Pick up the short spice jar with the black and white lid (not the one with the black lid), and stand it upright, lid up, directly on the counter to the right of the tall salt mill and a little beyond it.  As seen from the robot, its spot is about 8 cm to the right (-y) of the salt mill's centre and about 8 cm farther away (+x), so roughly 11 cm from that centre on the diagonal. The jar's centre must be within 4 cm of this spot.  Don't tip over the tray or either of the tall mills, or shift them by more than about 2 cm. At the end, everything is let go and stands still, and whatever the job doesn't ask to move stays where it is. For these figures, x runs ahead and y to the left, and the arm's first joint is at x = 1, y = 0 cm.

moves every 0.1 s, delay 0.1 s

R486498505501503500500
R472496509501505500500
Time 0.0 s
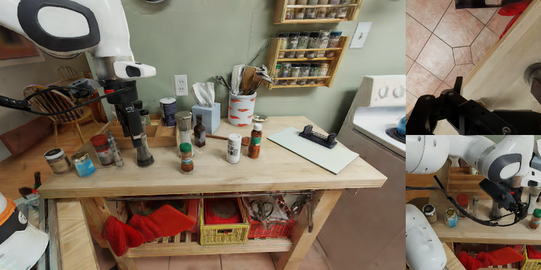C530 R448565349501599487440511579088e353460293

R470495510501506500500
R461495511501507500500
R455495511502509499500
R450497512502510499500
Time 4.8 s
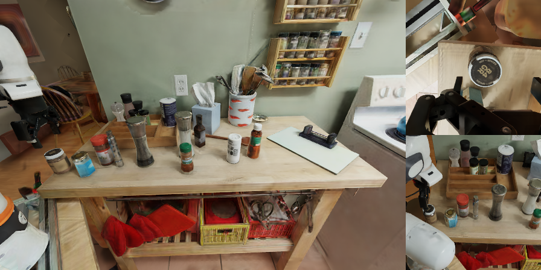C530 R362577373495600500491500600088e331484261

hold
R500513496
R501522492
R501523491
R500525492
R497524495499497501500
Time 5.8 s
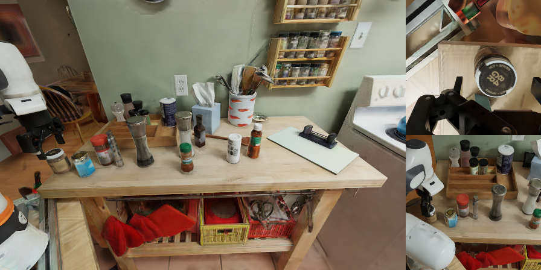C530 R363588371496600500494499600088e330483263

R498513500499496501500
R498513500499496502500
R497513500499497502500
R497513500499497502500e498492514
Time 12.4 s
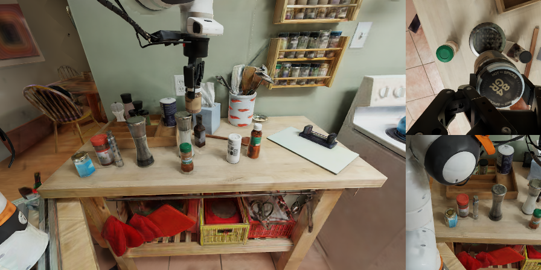C530 R493544389491600503526499596057e398461321

R511485502497503496490
R505482501497503496490
R501481500497503496490
R499481499497503496490
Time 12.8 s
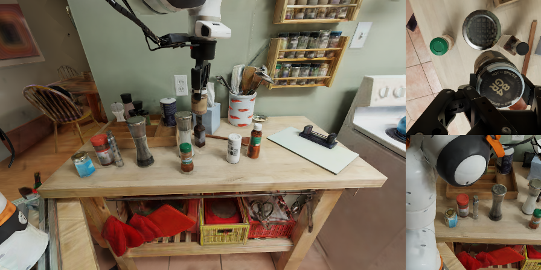C530 R496544390491600504527499596057e402462322

R498482499497503496490
R496484499497502497490
R494488499
R494492498
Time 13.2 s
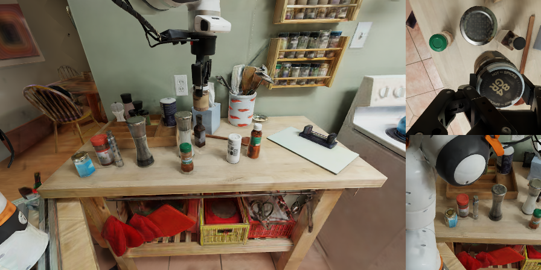C530 R497541390495600503529499596057e401462322

R496497497
R498500497
R499503497
R500504498
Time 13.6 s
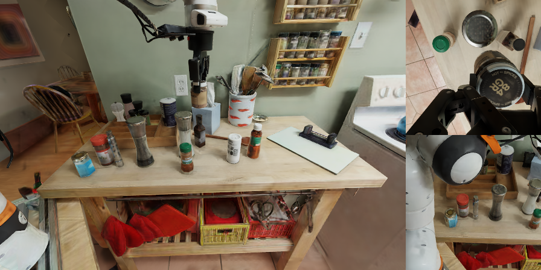C530 R496539390495600501529500596057e400462322

R500504499
R499503500
R500502501
hold
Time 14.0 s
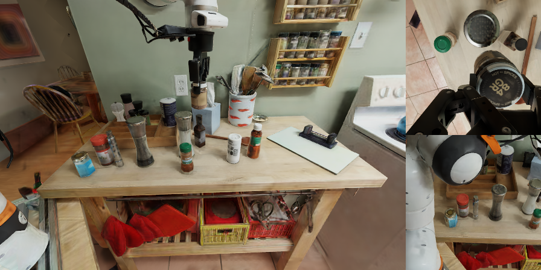C530 R495540389495600501529501596057e400462322

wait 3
R512506498
R523512496
R530524496
R535535497
R529530500
